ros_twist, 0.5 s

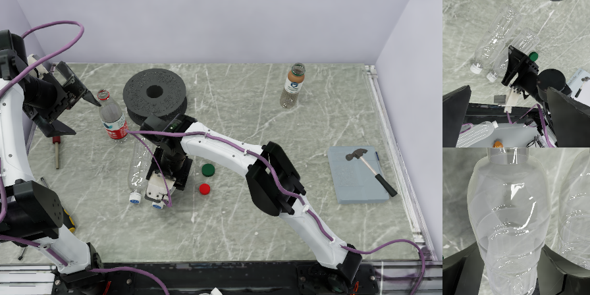R 299 133 34, -8 25 -96, 22 95 23, 53. L 321 312 274, 41 -27 -87, 54 -70 47, 87. Camera -176 13 948, 52 -3 -86, -2 -100 2

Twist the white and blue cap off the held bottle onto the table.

right_twist: {linear: {x: 0.006, y: -0.009, z: 0.065}, angular: {x: 0.15, y: 0.05, z: -0.16}}
right_gripper: {position: 0.040}
left_twist: {linear: {x: 0.012, y: -0.015, z: -0.006}, angular: {x: 0.11, y: -0.07, z: -0.30}}
left_gripper: {position: 0.088}
